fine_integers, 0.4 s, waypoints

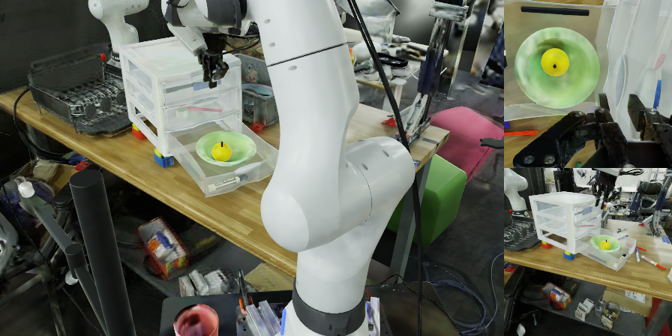R 706 187 289, 23 12 -97, 84 47 26, 22. Camera -531 169 793, 84 -7 -54, -8 -100 0
70606,18661,28944,15077,25769,3281,2242

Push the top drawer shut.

71075,18849,28455,15381,25752,3131,2261
